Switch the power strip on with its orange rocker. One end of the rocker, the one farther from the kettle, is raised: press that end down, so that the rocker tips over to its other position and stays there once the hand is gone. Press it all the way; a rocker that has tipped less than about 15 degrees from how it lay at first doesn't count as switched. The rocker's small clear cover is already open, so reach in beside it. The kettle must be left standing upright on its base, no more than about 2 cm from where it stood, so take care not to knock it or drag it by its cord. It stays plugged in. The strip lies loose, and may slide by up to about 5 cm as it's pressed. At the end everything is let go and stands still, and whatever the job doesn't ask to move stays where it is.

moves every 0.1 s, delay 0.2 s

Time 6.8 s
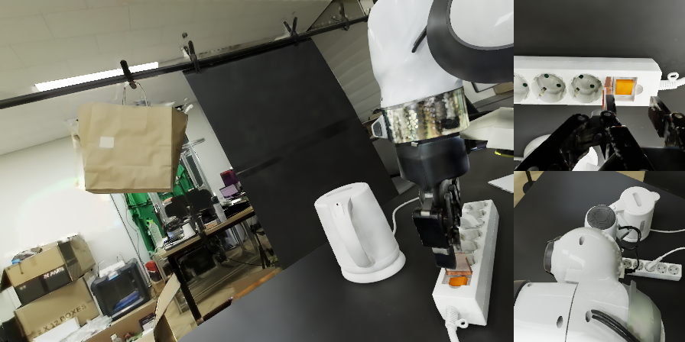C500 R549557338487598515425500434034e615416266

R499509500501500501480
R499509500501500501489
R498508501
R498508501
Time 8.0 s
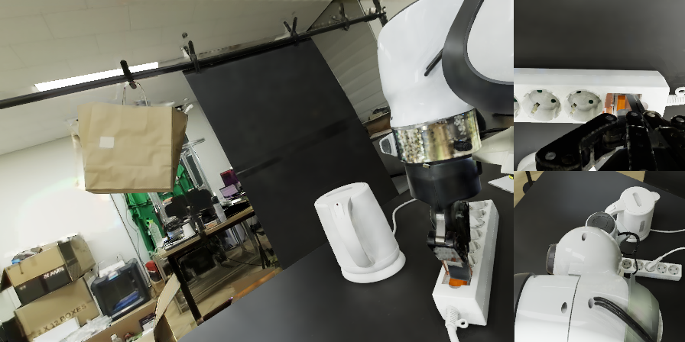C500 R550564338487598514425500434000e612419269

R498500502
R498500502
hold
hold
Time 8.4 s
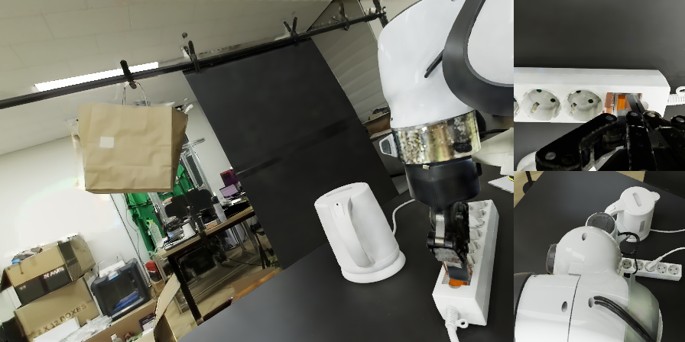C500 R550564338487598515425500434000e612420270

R500503499
R500505499
R501508499
R501509499
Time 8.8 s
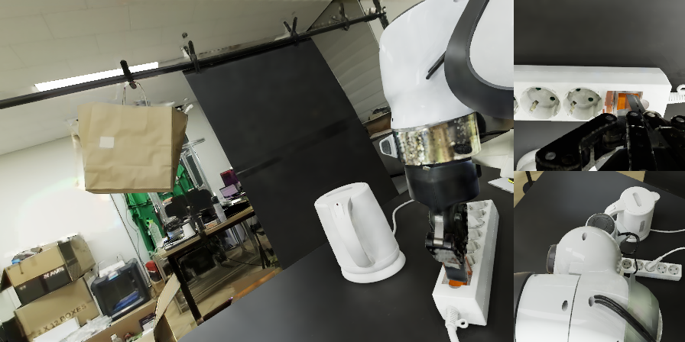C500 R549565338486598515425500434000e611420270

R500509499
R501511499
R501513498
R501514498
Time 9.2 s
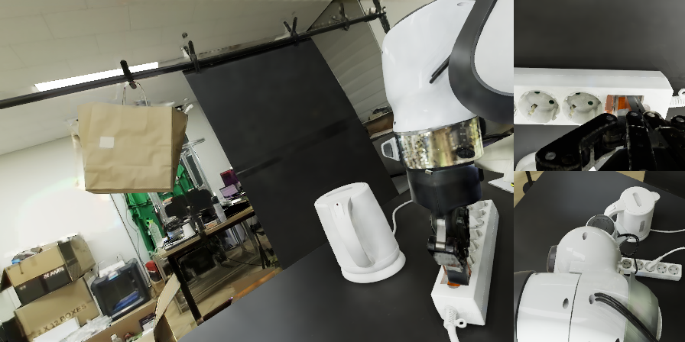C500 R549566339486598516425500434000e611421270

R502517497
R503520496
R503522496
R504525495
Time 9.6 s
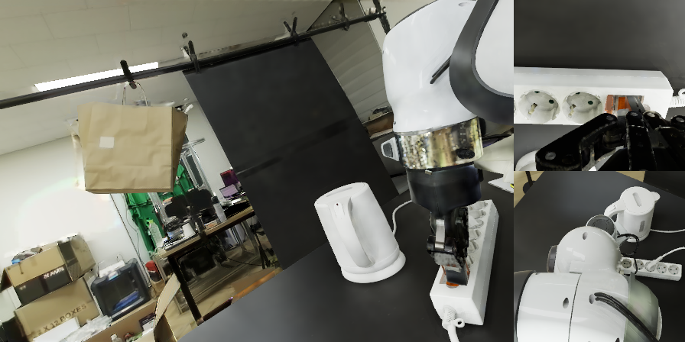C500 R549566339485598516425500433000e611421270

R505527494
R500500500500500500500
hold
hold
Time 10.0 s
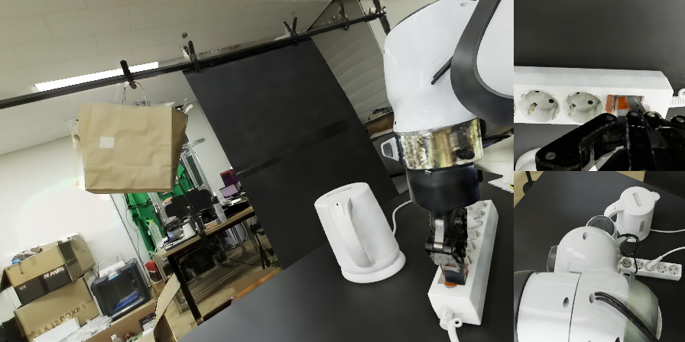C500 R549566339485597517425500433000e611421271

hold
R500494500
R500488500
R501469499
R502451497
R506436493499500499540
R510427489499500499540
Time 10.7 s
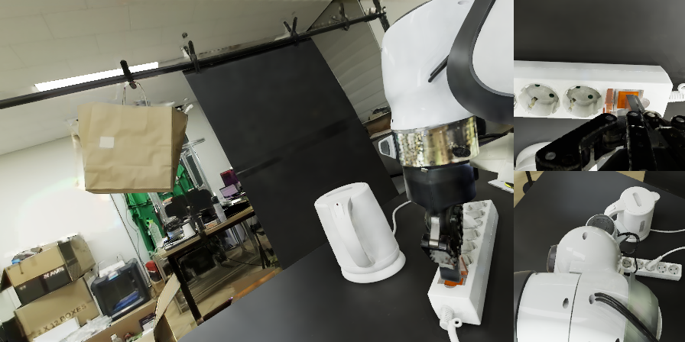C500 R548564340484597518425500433000e612420269

R514433484498500499540
R518444480498500498540
R518464480498500498540
R516481482498500498540
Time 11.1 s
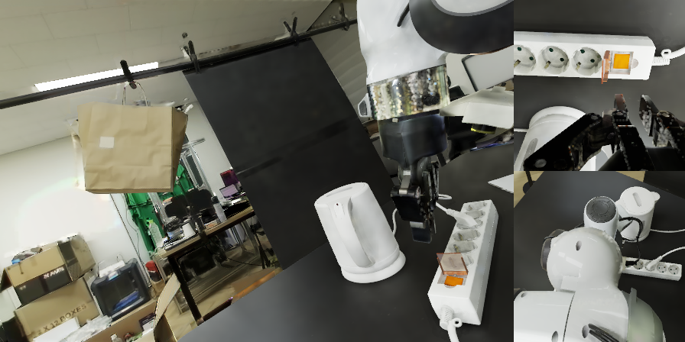C500 R547546341483597519426500433026e618412263

R514492485498500498540
R512498487497500498540
R510498489497501498533
R509496491498501498524
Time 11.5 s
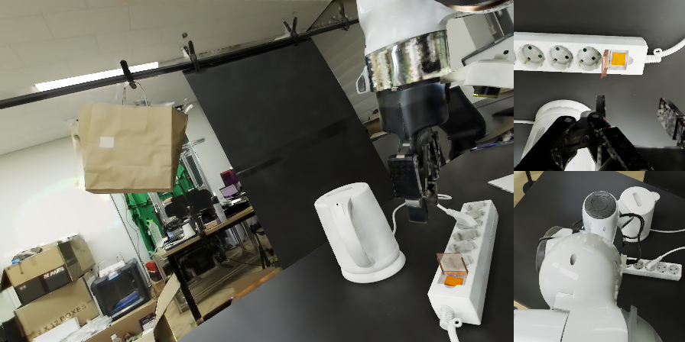C500 R548540339483597519426500433060e622408258

R507495492498501499515
R505495494499501500506
R503496496
R502498498
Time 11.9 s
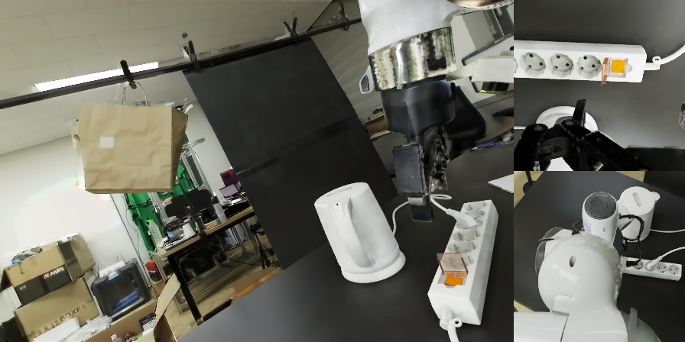C500 R550540337485597517426500433089e623408257

hold
hold
R499502501
R498502502
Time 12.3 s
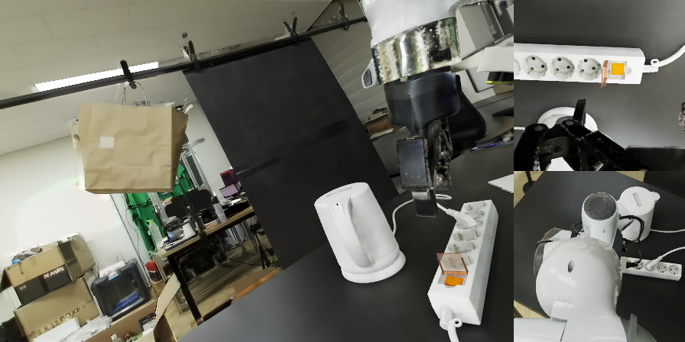C500 R551539336485597517426500433089e624407256

R498501502
R498501502
R498501502
R498501501
R498501501
R497501501
R498501501
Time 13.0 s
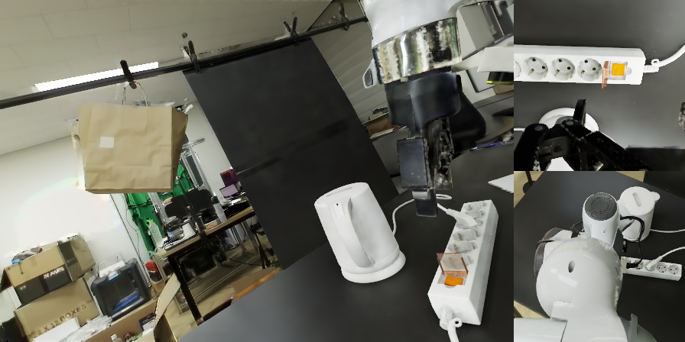C500 R551539336485597517425500434089e624407256

R498501501
R498501501
R498501501
R498501501
R498501501
R498501502
R498501502
R499500502
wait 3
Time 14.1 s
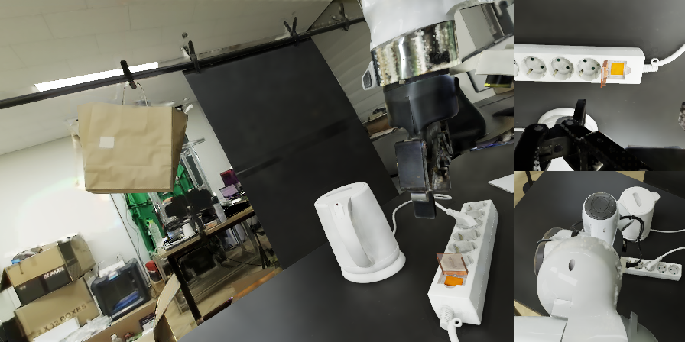C500 R551539337485597517425500434089e624407256

hold
hold
hold
hold
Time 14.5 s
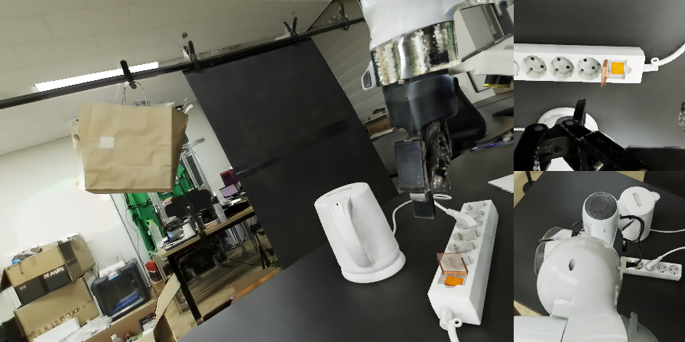C500 R551539337485597517425500434089e624407257

done
